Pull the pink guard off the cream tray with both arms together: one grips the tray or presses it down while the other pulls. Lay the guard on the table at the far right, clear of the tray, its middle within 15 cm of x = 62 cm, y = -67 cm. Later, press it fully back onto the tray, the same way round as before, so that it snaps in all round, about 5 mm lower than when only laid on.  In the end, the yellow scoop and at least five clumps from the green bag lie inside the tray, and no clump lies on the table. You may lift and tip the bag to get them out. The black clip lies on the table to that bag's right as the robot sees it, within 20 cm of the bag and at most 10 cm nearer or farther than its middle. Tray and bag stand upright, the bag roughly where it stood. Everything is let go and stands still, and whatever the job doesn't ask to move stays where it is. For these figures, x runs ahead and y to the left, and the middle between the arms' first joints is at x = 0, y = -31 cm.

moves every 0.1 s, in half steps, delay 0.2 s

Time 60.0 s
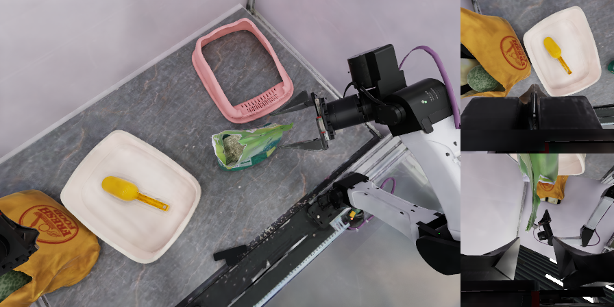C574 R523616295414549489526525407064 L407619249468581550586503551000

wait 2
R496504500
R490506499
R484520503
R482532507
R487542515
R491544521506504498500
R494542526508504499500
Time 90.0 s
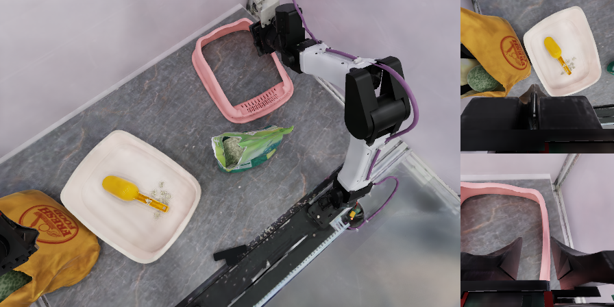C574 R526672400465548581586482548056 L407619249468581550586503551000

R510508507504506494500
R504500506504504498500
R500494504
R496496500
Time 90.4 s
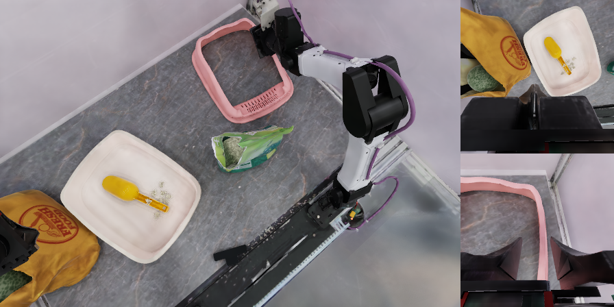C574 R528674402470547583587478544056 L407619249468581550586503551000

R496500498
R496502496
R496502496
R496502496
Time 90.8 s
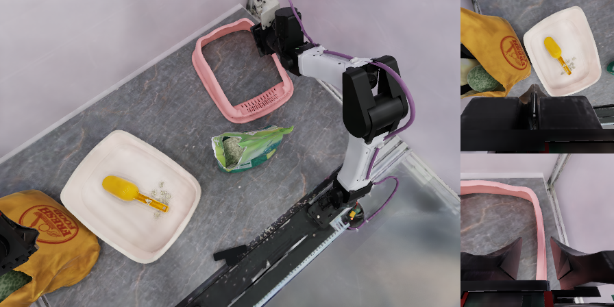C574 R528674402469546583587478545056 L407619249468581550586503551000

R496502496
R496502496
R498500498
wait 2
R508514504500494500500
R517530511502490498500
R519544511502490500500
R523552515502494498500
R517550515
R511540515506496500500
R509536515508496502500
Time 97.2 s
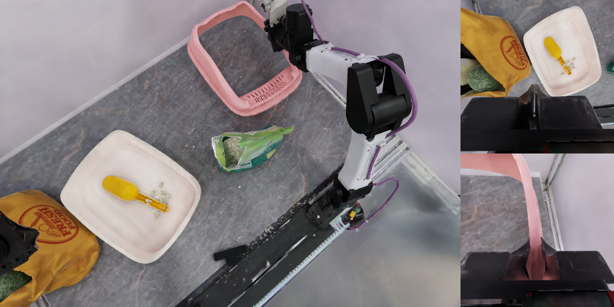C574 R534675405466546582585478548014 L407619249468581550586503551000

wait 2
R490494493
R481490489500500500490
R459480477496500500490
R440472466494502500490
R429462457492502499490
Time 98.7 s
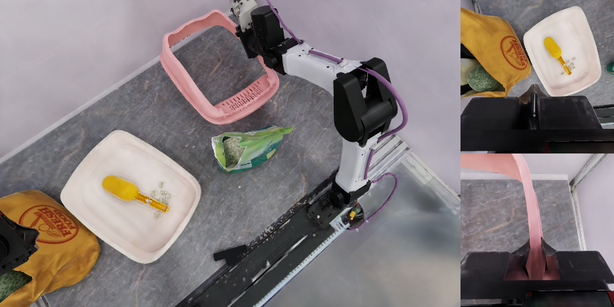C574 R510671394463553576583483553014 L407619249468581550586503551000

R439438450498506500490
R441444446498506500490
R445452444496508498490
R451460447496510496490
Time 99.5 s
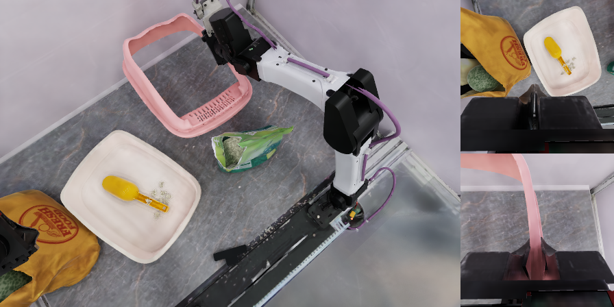C574 R486658378460554574582486555014 L407619249468581550586503551000

R453500449499508492490
R457502445499508490490
R459500443501508492490
R459494445501506492490
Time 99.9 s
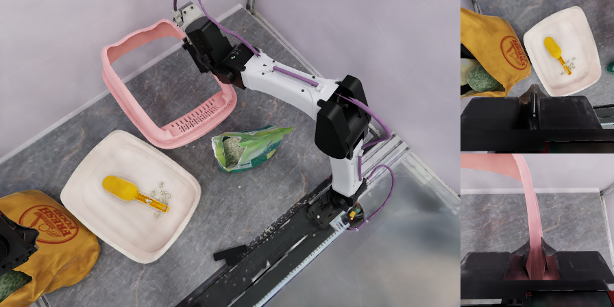C574 R473657368459554573582486556014 L407618249468581550586503551000

R461494443502506492490
R463494444502504492490
R466496442504504492490
R468496438504502492490
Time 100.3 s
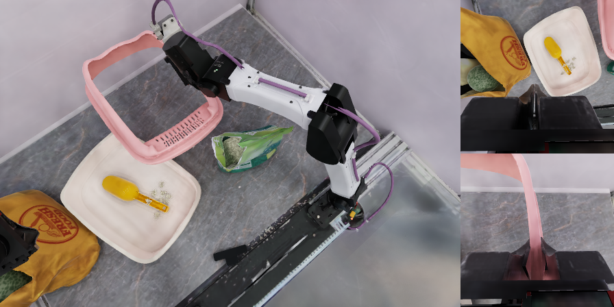C574 R464655359457554573580486558014 L407618249468581550586503551000

R470496438506502492490
R472494434506502492490
R474494434508500493490
R478492432508498495490
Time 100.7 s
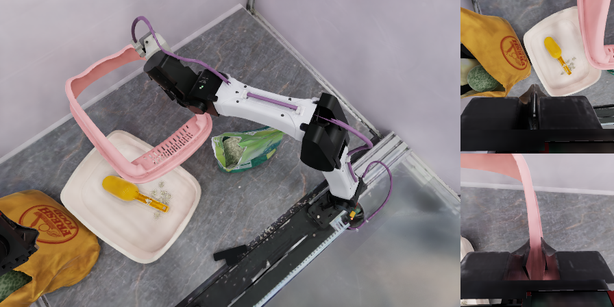C574 R456654347454553571578485561014 L407618249468581550586503551000

R482494431508498495490
R486494431508498495490
R488494429510496495490
R490494429510496495490
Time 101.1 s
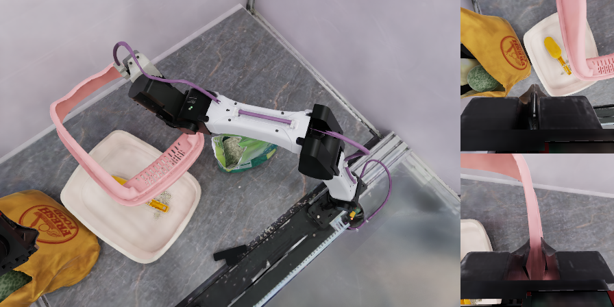C574 R449653334449551569573484566014 L407619249468581550586503551000

R493494427510496495490
R495496428512496497490 L500508500502496504540
R496498430512494497490 L502518502502492506540
R498502430512494497490 L504540504505482514540
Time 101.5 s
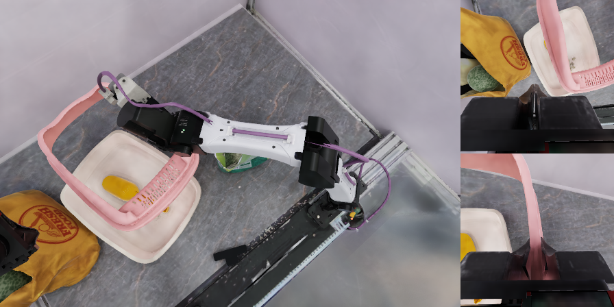C574 R444653320445550566568481571014 L407619249468581550586503551007

R498496432512494499490 L501548508510472525514
R498502436514496501490 L501556516516464533510
R500512442514496501490 L491550521524458540500
R506528464512500501490 L478546527525454544500
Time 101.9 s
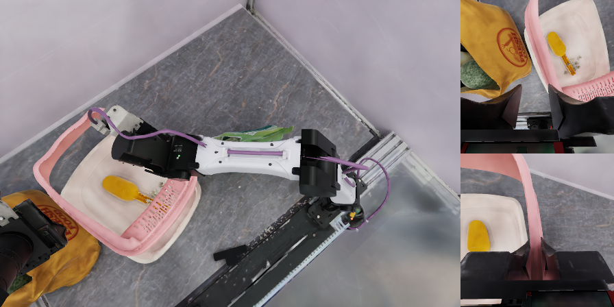C574 R440657305440550562561479576014 L411631247458580544581510558051

R511530489512504501490 L474540526525454542500
R513524509510506501490 L472524524524460536500
R515514521510508503490 L475514520524464532500
R513508521510508501490 L477506513522468527500
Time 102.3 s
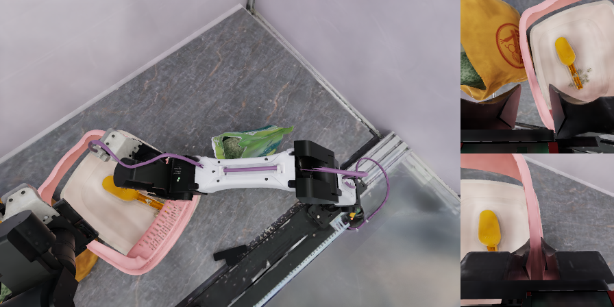C574 R439663299437549561559478578014 L411642249440570540569519570051

R515508521510508499490 L483506509519472523500
R515506521510508499490 L488504507517476521500
R517508521510508497490 L488504505513480517500
R519512519508508495490 L490504501511484515500
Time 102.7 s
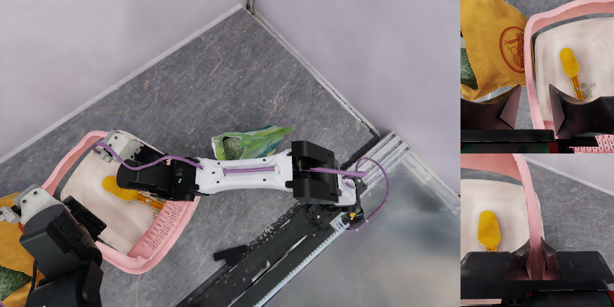C574 R439663299436547561559479578014 L410644251431562537560521577051

R521510519508508495490 L492504501509484513500
R519510519508508495490 L494506502509484513500
R521510519508508495490 L498510502509486513500
R521510519508508495490 L496508500507488510500
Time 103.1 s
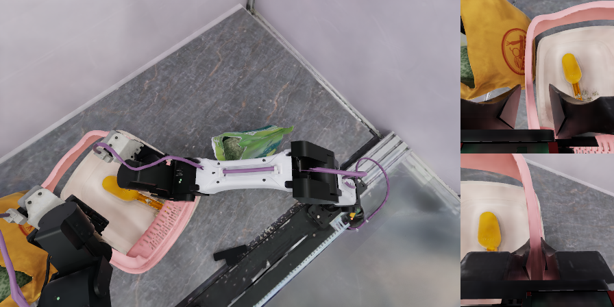C574 R439664299436547561559479578014 L410646251426557535555522581051

R519508517508506495490 L496504498505490508500
R511498513506504496490 L494496498506492506500
R505490510 L496496498504492504500
R502488506 L498498498504494504500
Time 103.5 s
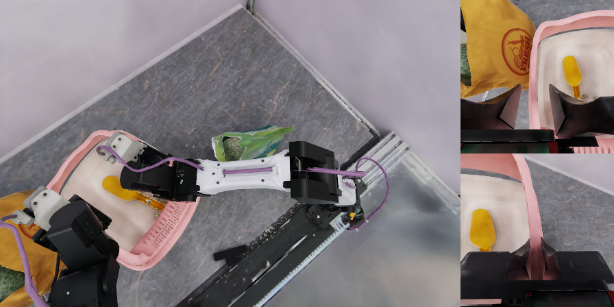C574 R441666300439547564560475576014 L409647251424555534552522582051

R500488504 L498500498502494504500
R500490502
R500492500
R498490498
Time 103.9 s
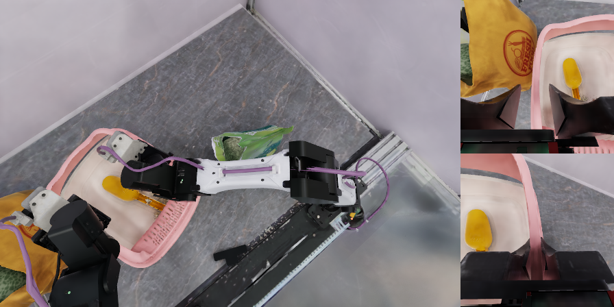C574 R441666301440546565561474575014 L409647251422553533550522584051

R498492498
R498492498
R498492498
R498492498
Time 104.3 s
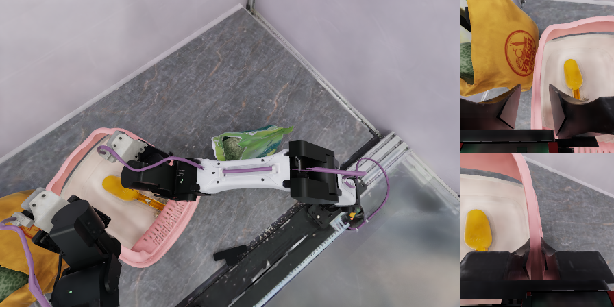C574 R441666301440546565561474575014 L409647251421553532549522584051

R498492498
R498492498
R498492498
R502492496 L506504500500502498500
R504494496500500504490 L512506499502502498500
R506498496 L516516497
R508504495 L518522497506502498500
R508516495 L510524495506500500500
R506522494 L502524496508498501500
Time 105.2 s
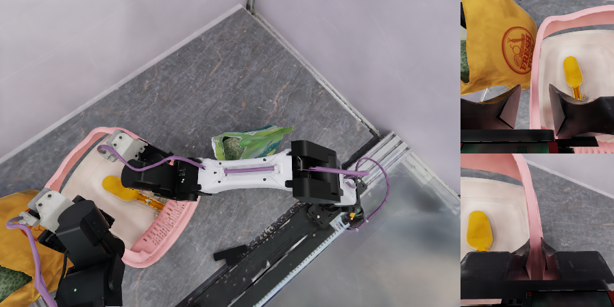C574 R442664301439545565561475575014 L411650251422554533551522583051

R504528494 L496522498508498501500
R502528494 L494522500508498502500
R502530494 L492522498508498502500
R502532494 L492520499508500502500
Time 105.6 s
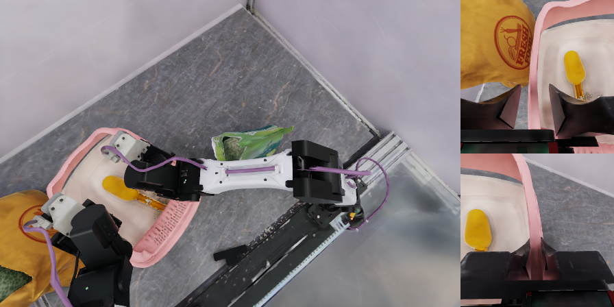C574 R442666301439545565561475575014 L412657249423554533551522583051

R502534494 L492520499508500502500
R500534494 L490518499506500502500
R500536494 L488518499506500502500
R500538494 L488518497
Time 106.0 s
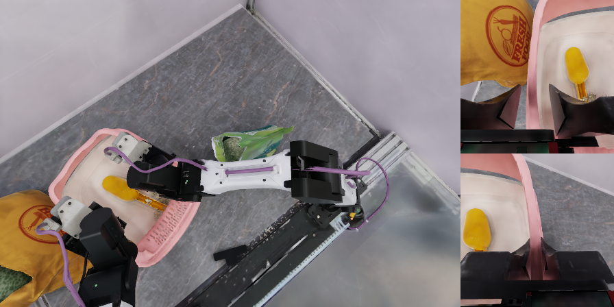C574 R442668301439545565562476575014 L412662249423554533551521584051

R502538494 L488520497
R502538494 L488522497
R502536494 L488518499
R502536494 L490518501
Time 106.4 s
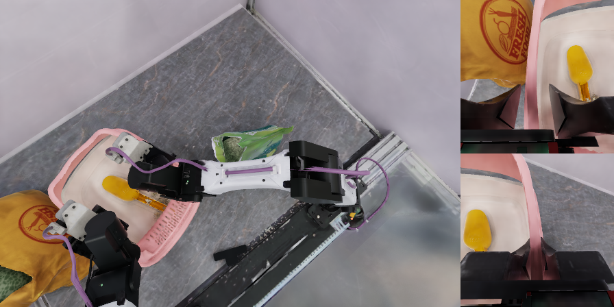C574 R442668301438544565562476575014 L412666247422553533550520584051

R502536494 L492516501500502500494
R504536494 L492516501500504498494
R504536494 L492516501498504498487
R502532494 L494516502498504498491
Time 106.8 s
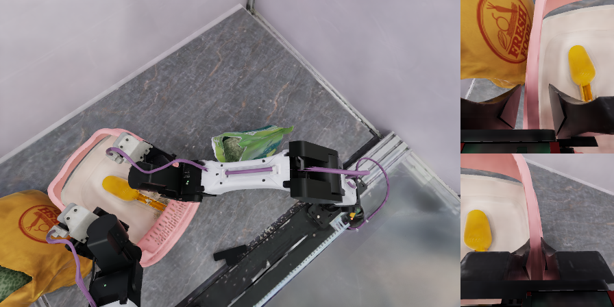C574 R442668301438544565562476575014 L411668247421551534549519585046

R500526496 L496512504496504498485
R500520498 L496510504496504498490
R502514500 L496510504496504498494
R504512498 L498508504496504498500
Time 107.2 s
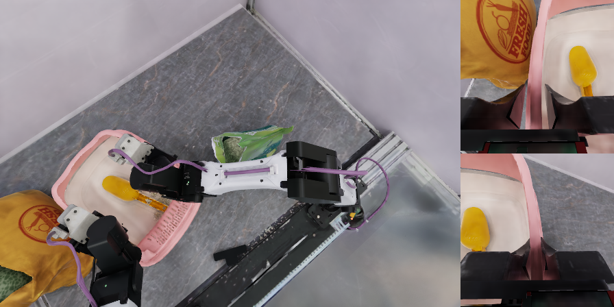C574 R442671301438544565562476575014 L411669247421551534549519585029

R504512498 L498508502496504498500
R504510498 L498508502
R504508498 L498504502498502498471
R504506498 L498502502498502500471
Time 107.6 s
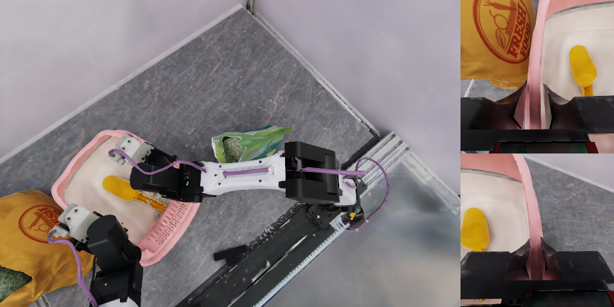C574 R442671302439544566563476574014 L411670247422552534550519585028

R502504498 L500500502500502500483
R502504498 L500496500500500500486
L500496500502500500486
R502504498 L500496500502500500486
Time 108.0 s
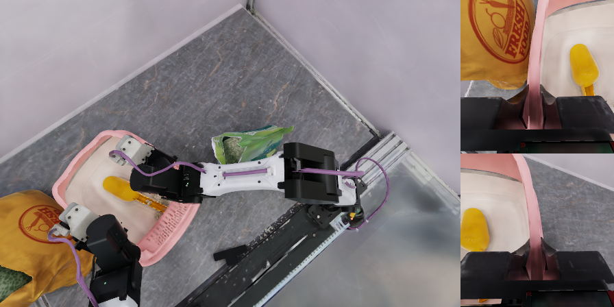C574 R442672301439544566563476574014 L410671247422553534550520584014

R502510498 L500502500
R502516498 L500508500
R502516498 L500508500
R502520498 L500514500
R502524498 L500518502500500498490
R502524498 L500516502
R502524498 L500518502
R502528498 L502522500
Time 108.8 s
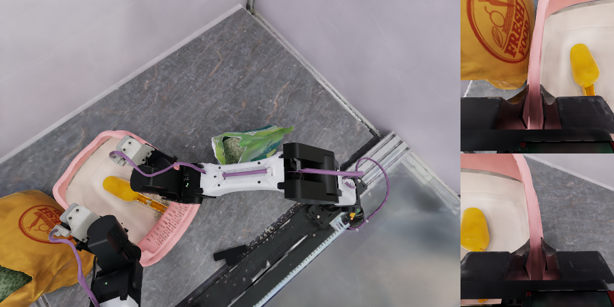C574 R442672301439544566563476574014 L410672247422552534550520584014

R502528498498498494490 L502522500498500496490
R502530498496496494490 L502524500
R502530498496496494490 L502522498
R502528498496496494490 L502520498
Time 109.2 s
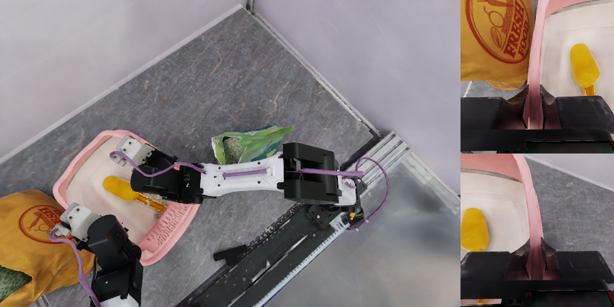C574 R442672301439543566563476574014 L410672247422552534550520584014

R502524498496496494490 L502518498
R502524498498496494490 L502516498
R502522498498496494490 L502516498
R502520496498498494490 L502514498
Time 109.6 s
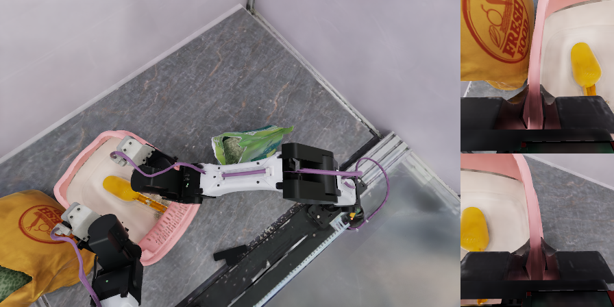C574 R442673301439544566563476574014 L410673247422553534550520584013

R502520498498498494490 L502514498
R502518498 L502514498
R502518498 L502514498
R502518498 L502514498
R502518498 L502514498
R502518498 L502514498
R502518496 L502514498
R502518498 L502514498
R502518496 L502514498
R502516498 L502514498
R500502496 L504494500
R499488492 L506476504
R499486492 L506474504
R499484492 L506472504
R499486492498498498540 L506474506500500498540
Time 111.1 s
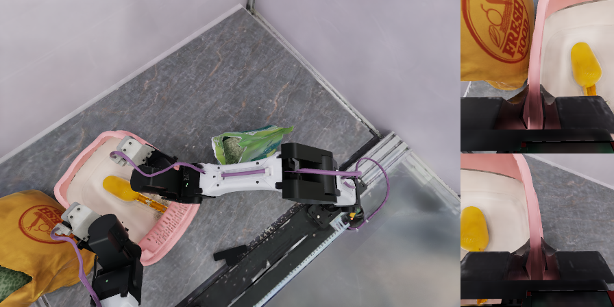C574 R442673301440545566563476574014 L410673247422553533550521584013

R498486494498498498540 L505474508500500498540
R498482496500500500539 L503472508502500500538
R503472510506506502507 L501470510504500502506
R505470516508510504500 L499472510
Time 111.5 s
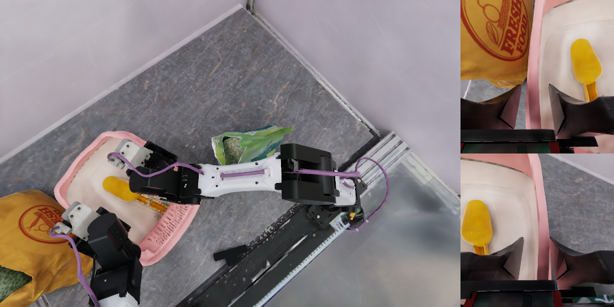C574 R441675298437549560558477578053 L411673247424556533551521583053

R503468516508510504500 L499474508506498502500
R503470516508510504500 L500478506
R501470514506508506500 L500486500
R493458510505506508500 L500490498
